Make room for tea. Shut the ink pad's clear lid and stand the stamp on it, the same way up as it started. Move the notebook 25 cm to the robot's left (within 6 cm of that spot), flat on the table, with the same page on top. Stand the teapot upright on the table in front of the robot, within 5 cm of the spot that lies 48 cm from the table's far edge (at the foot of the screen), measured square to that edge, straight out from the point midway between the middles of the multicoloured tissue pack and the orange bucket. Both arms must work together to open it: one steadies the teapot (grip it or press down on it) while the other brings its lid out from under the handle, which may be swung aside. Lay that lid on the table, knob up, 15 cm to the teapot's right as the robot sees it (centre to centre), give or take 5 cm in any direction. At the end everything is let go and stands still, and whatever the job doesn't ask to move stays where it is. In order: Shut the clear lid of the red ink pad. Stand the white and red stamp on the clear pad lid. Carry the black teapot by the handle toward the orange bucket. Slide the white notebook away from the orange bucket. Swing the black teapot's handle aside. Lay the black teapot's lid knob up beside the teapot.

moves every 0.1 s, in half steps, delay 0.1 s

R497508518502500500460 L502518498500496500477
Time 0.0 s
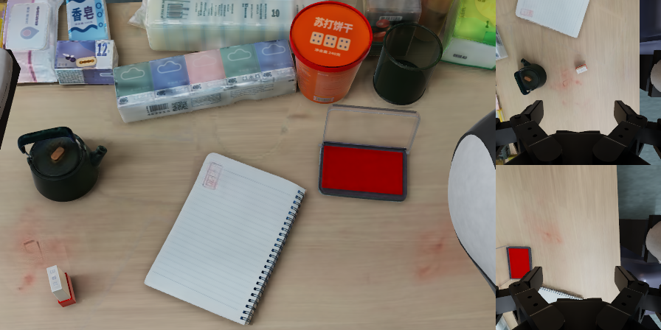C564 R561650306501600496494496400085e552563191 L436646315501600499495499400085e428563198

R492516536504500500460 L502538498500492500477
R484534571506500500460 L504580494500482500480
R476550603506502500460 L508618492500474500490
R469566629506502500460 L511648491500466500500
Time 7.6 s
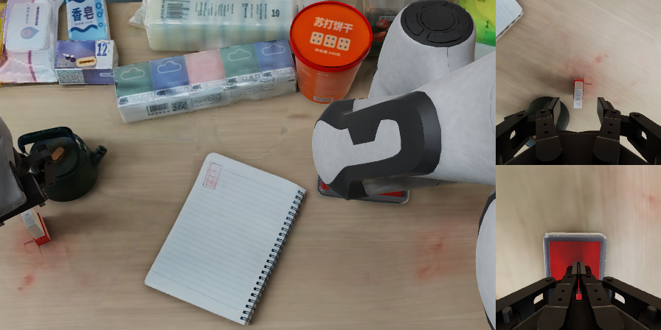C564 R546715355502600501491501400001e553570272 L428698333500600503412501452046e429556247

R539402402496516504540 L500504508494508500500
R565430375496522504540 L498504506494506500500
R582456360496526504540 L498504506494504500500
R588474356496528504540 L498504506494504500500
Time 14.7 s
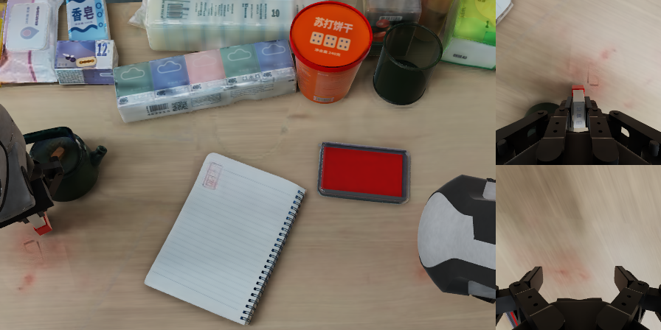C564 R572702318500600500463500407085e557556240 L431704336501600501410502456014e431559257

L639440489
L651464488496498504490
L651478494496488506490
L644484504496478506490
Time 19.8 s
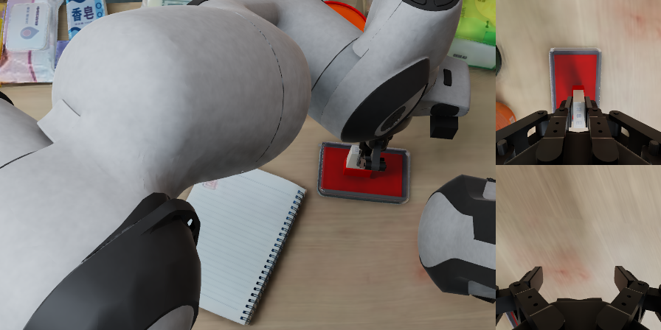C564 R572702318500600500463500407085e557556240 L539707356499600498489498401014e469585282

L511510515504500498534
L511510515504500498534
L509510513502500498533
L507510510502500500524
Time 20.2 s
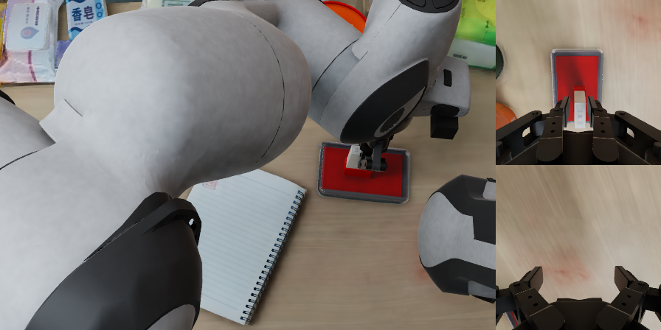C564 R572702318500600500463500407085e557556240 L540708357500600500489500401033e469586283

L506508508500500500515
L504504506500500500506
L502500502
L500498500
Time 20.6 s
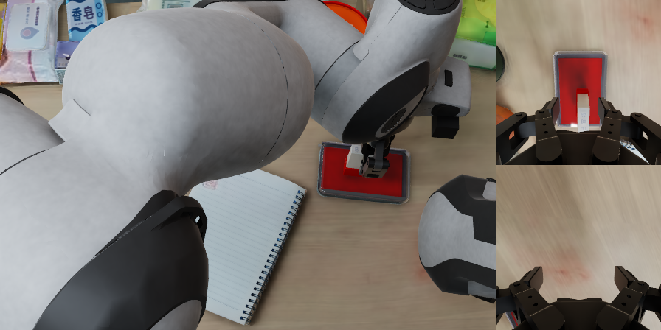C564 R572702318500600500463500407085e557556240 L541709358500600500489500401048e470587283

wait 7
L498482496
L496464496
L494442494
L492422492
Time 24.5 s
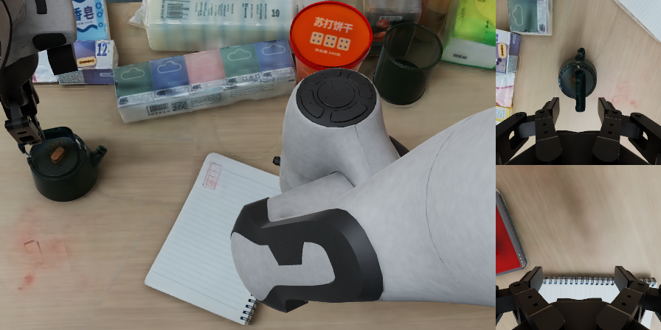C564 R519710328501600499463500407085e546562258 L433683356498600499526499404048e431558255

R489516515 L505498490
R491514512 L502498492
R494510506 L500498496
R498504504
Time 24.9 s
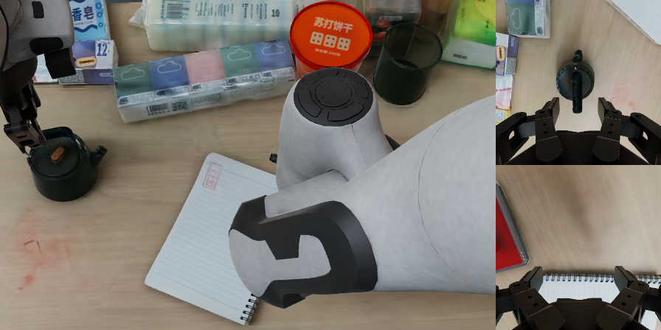C564 R518712330500600500463500407085e546563260 L434683354500600500526500403048e431558254

hold
R504494500
R504494498
R502494496
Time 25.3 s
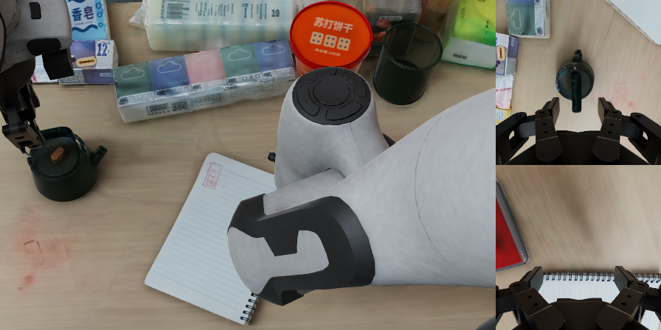C564 R518713331500600500463500407085e546564261 L434683354500600500525500403048e430558254

R502496496
R502496496
R502496496
R502496496
R502496496
R502496496
R502496496
R502496496
R502498494
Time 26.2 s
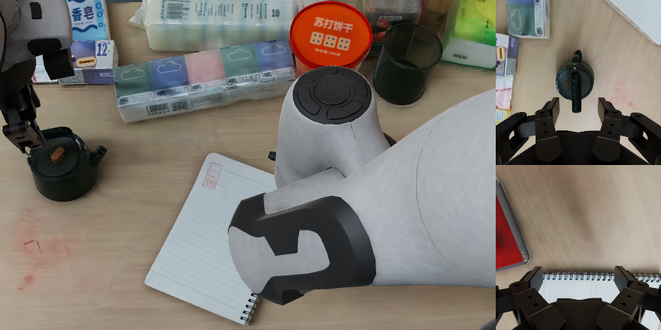C564 R518712331500600500463500407085e546563261 L434683354500600500526500403048e430558254

R502498494
R502500494
hold
hold
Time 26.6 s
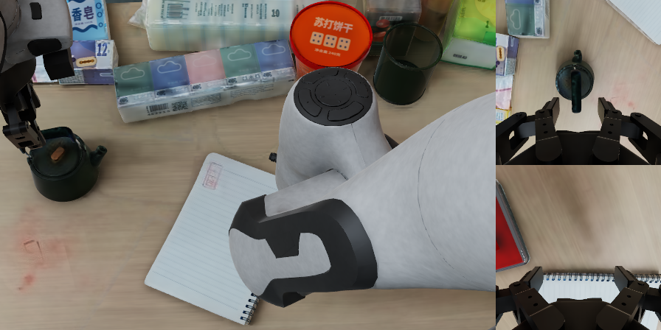C564 R518712330500600500463500407085e546563260 L434683354500600500526500403048e430558254

hold
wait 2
L500514504
L502528504500502500500
L502542504
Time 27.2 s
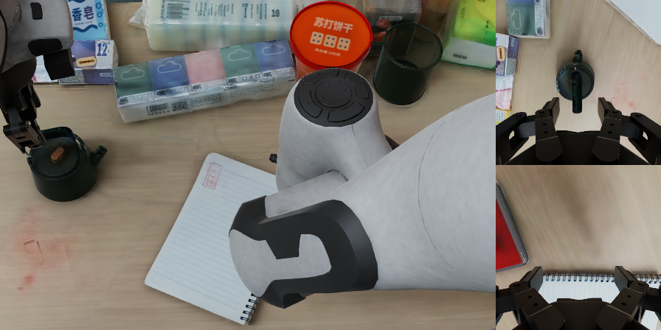C564 R518712330500600500463500407085e546563260 L434684355500600500526500403048e431558255

L502550502
L500548500
L500544498
L500528496
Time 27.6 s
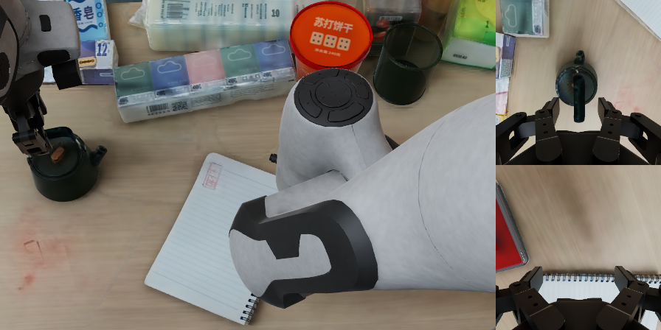C564 R518712330500600500463500407085e546563260 L434691356500600500526500403048e432559260

L500514496
L500504496
L500500496
L500498496502504500460
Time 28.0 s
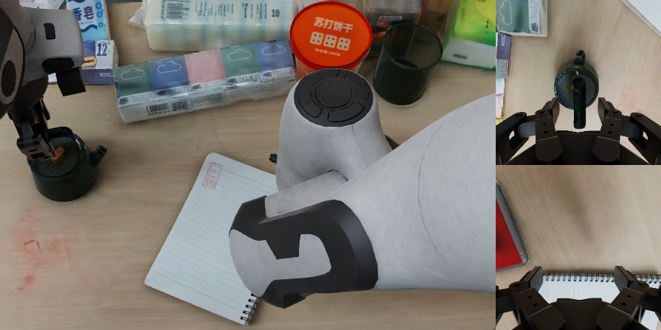C564 R518712330500600500463500407085e546563260 L434693356500600499526500403048e432560262

L500498494502504500460
L500498494500504500460
L498500492500502500465
L498500492500500500475
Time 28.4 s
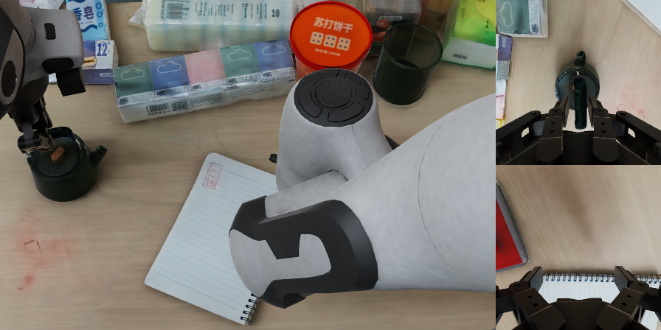C564 R518712330500600500463500407085e546563260 L434693356500600500525500403016e432560262

L498498494500500500484
L498498494500500500485
L498498494500500500485
L498498494500500500485
L498498494
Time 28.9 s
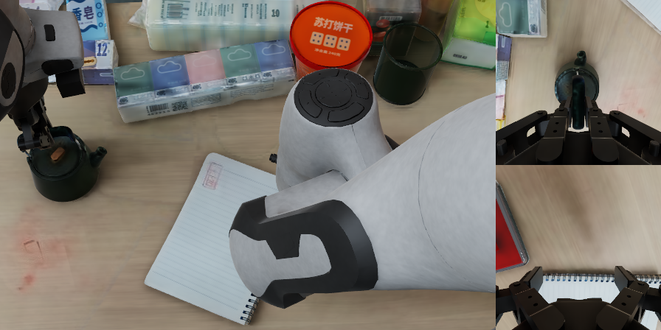C564 R518712330500600500463500407085e546563260 L434693355500600500524500403015e432560261

hold
hold
hold
hold
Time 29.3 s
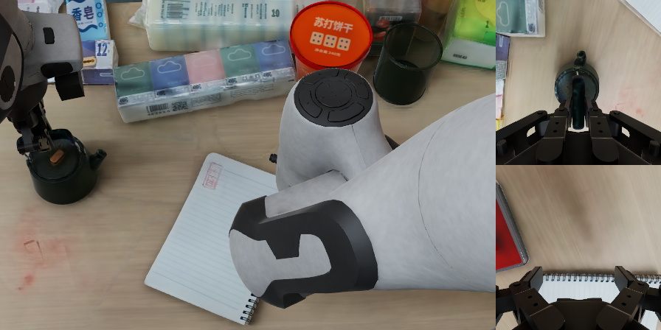C564 R518712330500600500463500407085e546564261 L434693355500600500525500403015e432560261

hold
R500514500
R500528500500502500500
R500548500
R500566502
R498568504 L500484504
R494564508 L500470504
R493554510 L500450504
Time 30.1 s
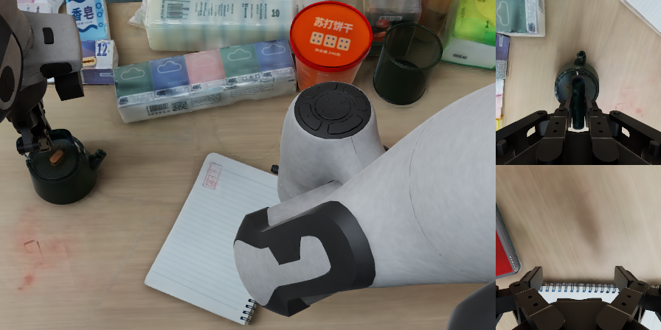C564 R519719328501600498464499407085e545566265 L434693355500600500525500403015e432559260

R491544514 L500434502
R491540516 L500432500
R491538516 L498436500
R493530514 L498454502
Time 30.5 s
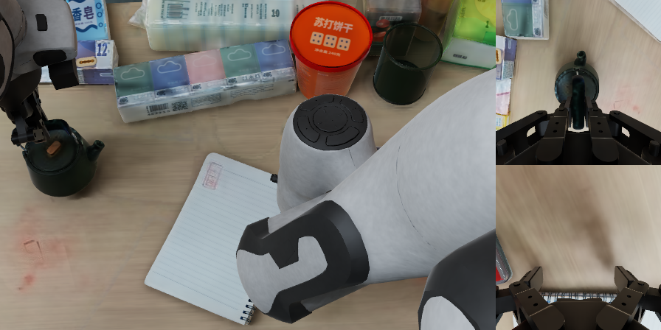C564 R519723328501600498464498407085e544568269 L434685355501600501524501403015e431558256

R493524514 L498472502
R493518514 L498484502
R493516514504504502500 L498490502
R493514512 L498492504
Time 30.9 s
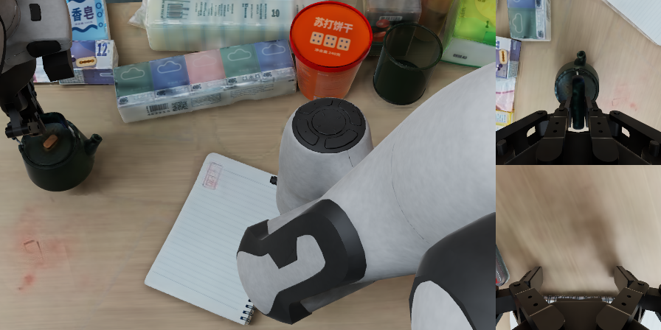C564 R519725329501600498464498407085e544569271 L434683354501600501524501403015e430557253

R493514512 L498492506
R495514510 L500494506
R498512506 L500496504
R498510506
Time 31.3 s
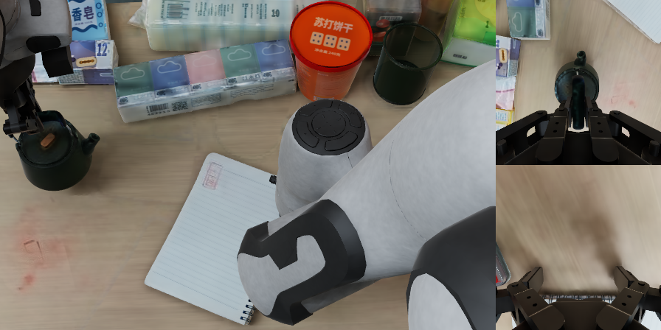C564 R518725329500600499463499407085e544570271 L434681355500600500524500403015e430557253

R498510506
R498510506 L502504500
R498510506 L502504500
R498510506 L502504500
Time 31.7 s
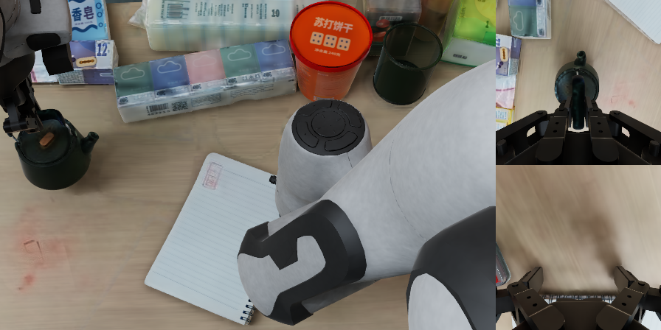C564 R518725329500600499463499407085e544570271 L434681355500600500525500403015e430557253

R498510506 L502504500
R498510506 L502504500
R498510506
R498510506
R498510506
R498510506
R498510506
R498510506
R498510506
R498494506 L498500504500492500490
R498480506 L498500506500484500490
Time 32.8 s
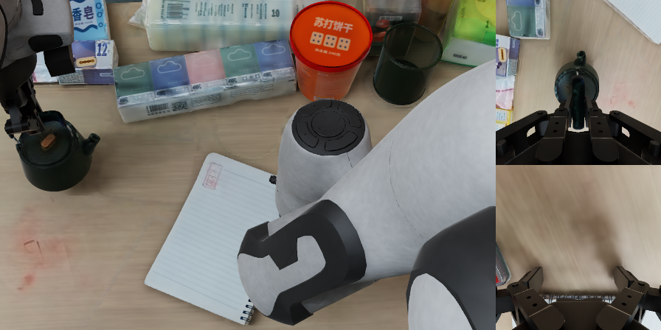C564 R518725329500600499463499407085e544570271 L434682355500600500525500403015e430558254

R487480509 L493500510500470500490
R477480513 L491500514500460500490
R461486510498498500500 L489500517500450500490
R448492505498494500500 L487500519500442500490
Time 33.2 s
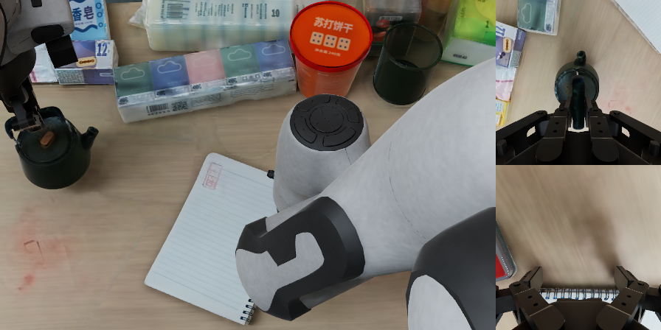C564 R516724332500600501463501407085e543570271 L433682356499600500542500409015e431558254

R428498502496490500500 L487500519500438500490
R414504501496486498500 L487500519500436500490
R404504503496484498500 L487502519500436498490
R400504503496484498500 L487502519498434498490
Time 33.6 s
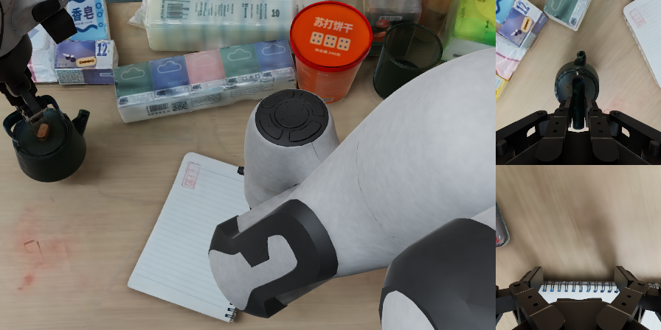C564 R505723333500600501469501405085e539571272 L432681359499600501569501427015e431558256

R400504503496486498500 L485502519498434498490
R402502501496486498500 L487500519498434498490
R402502499496488498500 L489500517498434498490
R402502497496490498500 L489500517498434498490
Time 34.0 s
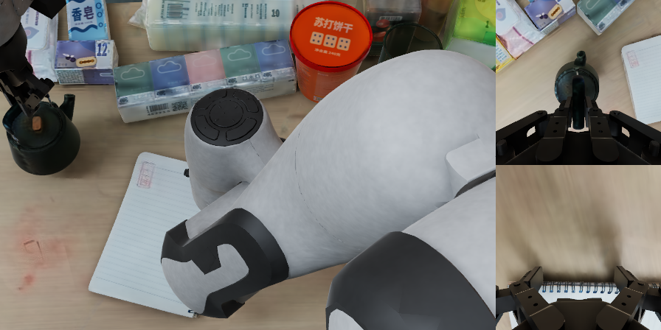C564 R490724333500600501476501403085e533574273 L430682361498600501589502454015e431559258

R402500495496492498500 L491500516498440496490
R402500495496494498500 L491500514498448496490
R402500493496494498500 L493500510498460496490
R400500491496496498500 L498500506496468496490
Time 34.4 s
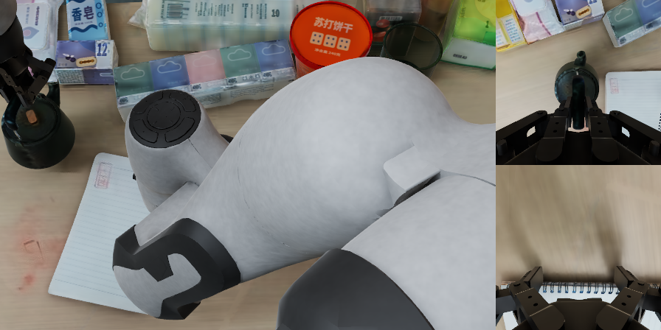C564 R476724332500600501480501402085e527577274 L428682364498600501598502480015e431560260

R400500489 L500500504496480496490
R401500487 L502500502496488496490
R405500487 L502500500498494496490
R411498487 L504500498498496496490
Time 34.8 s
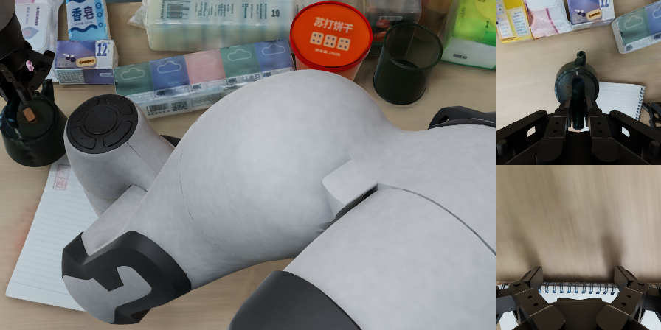C564 R461724330500600501482501402085e522580274 L428682364498600501599502487015e431560261

R428498490 L504500498498498496490
R446498491
R468484496
R484472497
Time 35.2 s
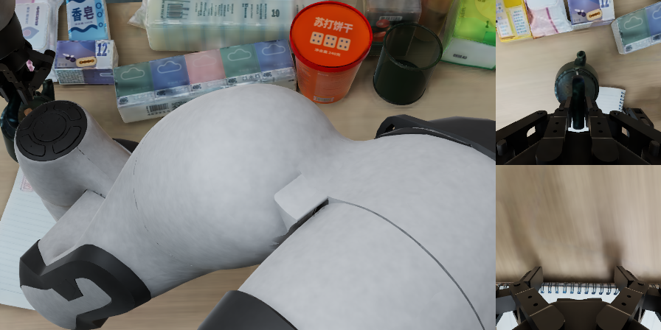C564 R452724329500600501482501402085e518582274 L428682364499600500599501489015e431560261

R510450495
R533430490
R555420483
R573414474
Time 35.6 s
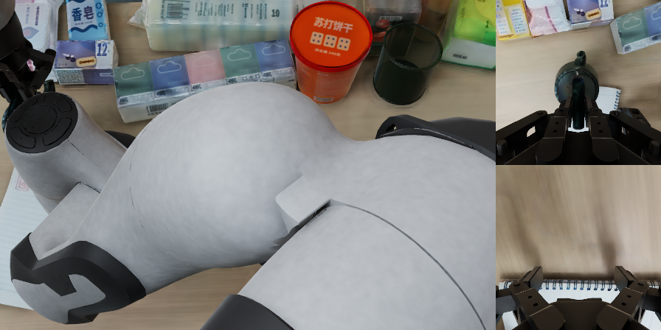C564 R453720331500600502481502402085e519580272 L428682364499600500599501489015e431560261

R572426466
R564438461494500500500
R544456462492498502500
R528468463492498502500
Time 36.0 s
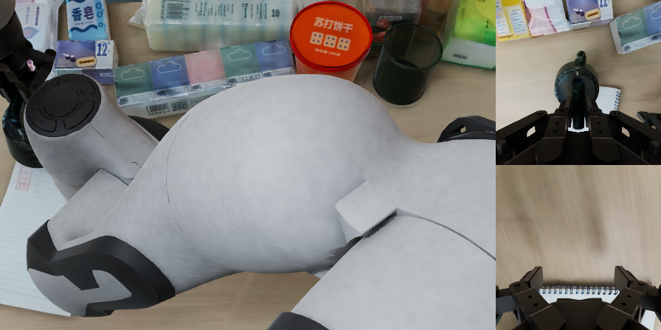C564 R460713330501600503480503402085e524575269 L428682364499600500599501488015e431560261

R518476467492498502500
R514480471492498502500
R513482473494498502500
R513482475494498502500
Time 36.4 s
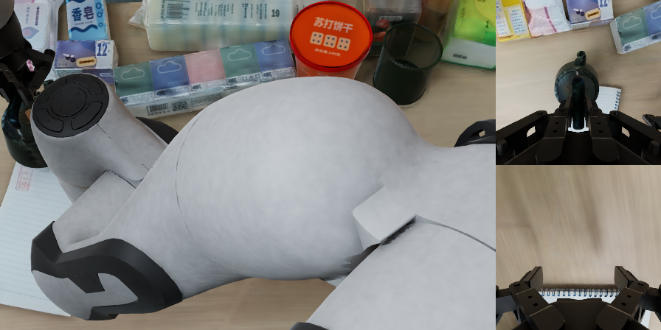C564 R461712329500600501480502402085e526573267 L428682364499600500599501488015e431560261

R513482481
R509484486
R504490492
R502496496
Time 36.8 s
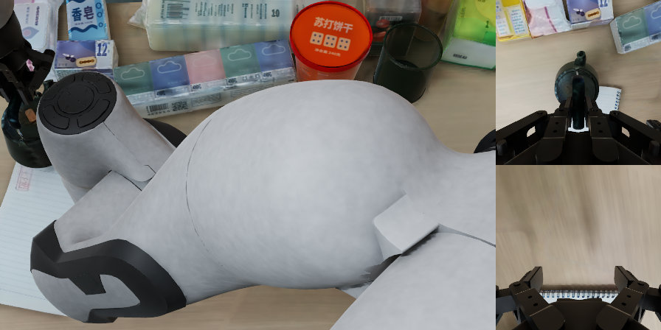C564 R463709326500600500481500402085e527571266 L428682364499600500599501488015e431560261

hold
R498506502
R498506504
R496504504
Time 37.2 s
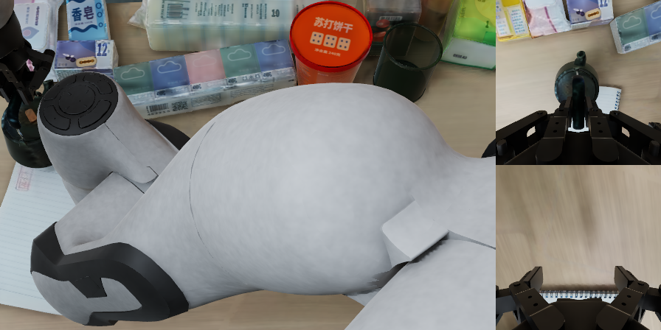C564 R463709326500600499481499402085e527571265 L428682364499600500599501488015e431560261

R496504504
R496504504
R496504504
R496504504
R496504504
R496504504
R496504504
R496504506
R496502506
R496502506
R498500504
hold
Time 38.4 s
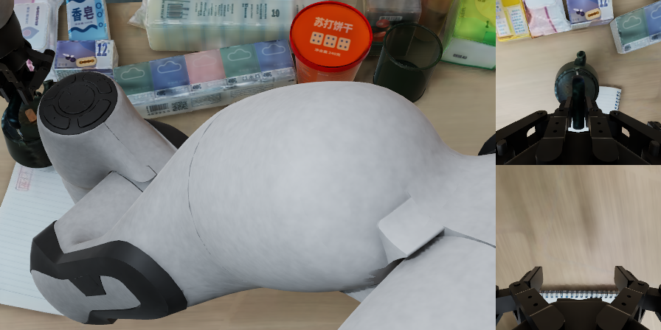C564 R463710326500600499481499402085e527571266 L428682364499600500599501488015e431560261

hold
hold
hold
R520498499500498498460
R540496496500496498460
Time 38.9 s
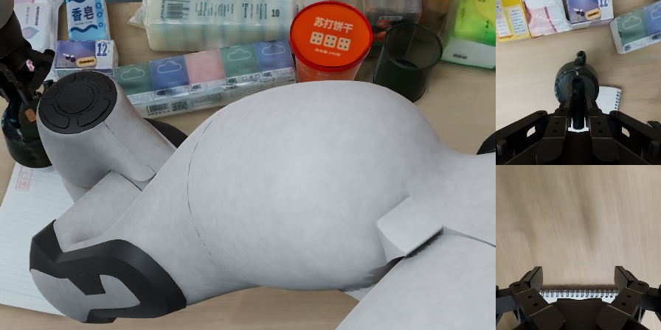C564 R463710326500600499481499402081e528571266 L428682364499600500599501488015e431560261

R583490492500492500460 L510500493500494500490
R623484485500488500469 L521500487500490500490
R653474478502486500478 L542500472500480500490
R670464471502486500488 L560500459500472500490
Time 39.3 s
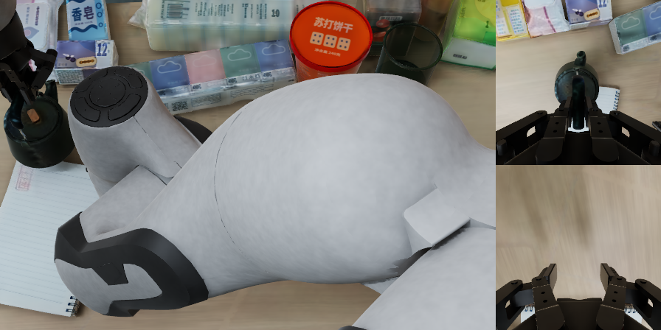C564 R475711328500600498485498401043e532569264 L430682364500600500600500491015e431560260

R674460463504484500500 L581498442500466500490
R674458459504484500500 L596496429502460500490
R673458457504484500500 L600492423502458500490
R671460457504484502500 L598492419504456502490
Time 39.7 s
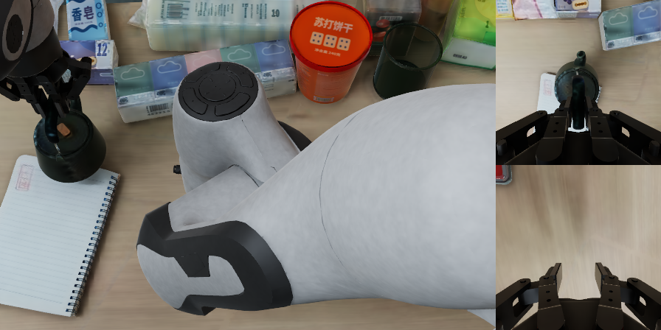C564 R500707326501600497492497400040e541563257 L444683357501600498600500508015e433559257

R668462459506484502500 L594492421504454502490
R668464459506484500500 L592494423506454502490
R666464459506484500500 L590496427506454504490
R664466459504484500500 L592498431508454504490
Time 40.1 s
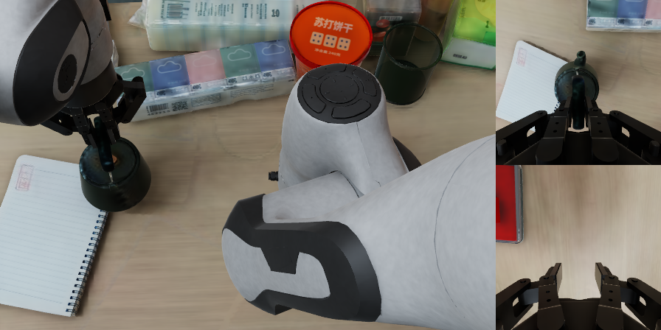C564 R525704324501600498500498400040e548559248 L459682347501600496596500529015e434557251

R660466461504482502500 L592500435508454504490
R658466460504482502500 L592502437508456502490
R648468460504484502500 L591502439508456502490
R640470459502484500500 L593504441508456502490
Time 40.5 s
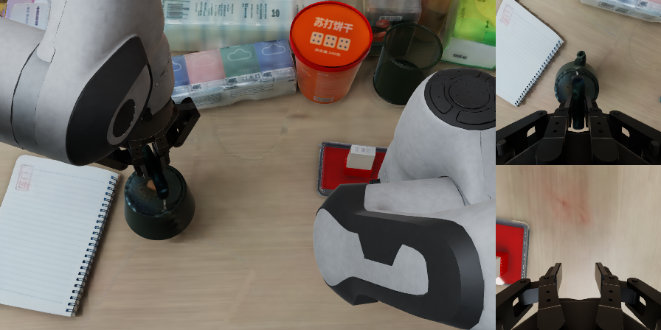C564 R550700322500600499508499400040e553556241 L475683338500600496587502549015e436557248

R608474462500486500500 L595504443508454502490
R578478464500488500500 L597506445508454500490
R542484468500492498500 L599508447508454500490
R518488471498494498500 L599510449508454500490
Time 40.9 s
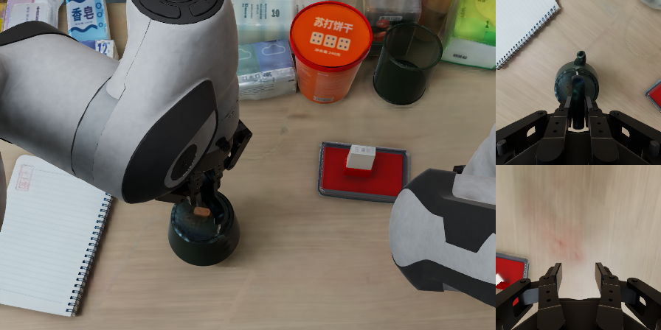C564 R565698320499600500512500401040e556556237 L490683329499600497575502566015e439556246

R503492472498494498500 L599512449506454500490
R501492474498494498500 L601516453506456498490
R501492474 L592518463506460498490
R501492474 L584520472504462498490
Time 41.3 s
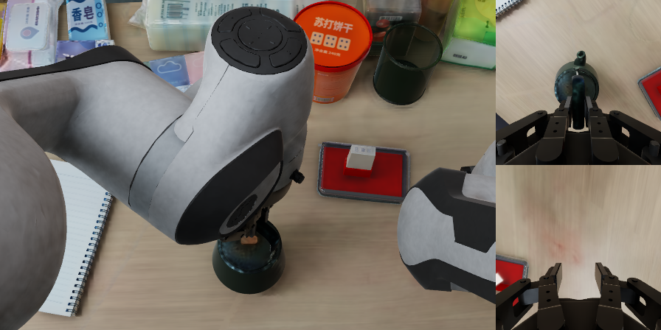C564 R565698320499600500513500401040e557556235 L505684321499600498560502580015e441557246

R501492478 L563528483504470498490
R501494484 L546536494504478500490
R502496492 L528544501504486500490
R502498496 L516548507506492500490
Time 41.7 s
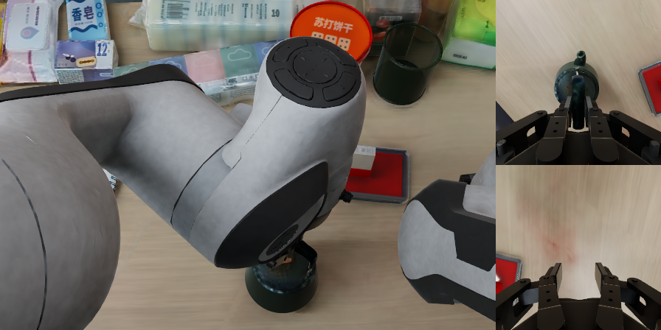C564 R565697317500600500515500401040e557555233 L512687317500600497550503586015e444558249

L510546509506496500490
L508542508506496500490
R502502504 L506530508506496500490
R500502504 L504518508508498500490
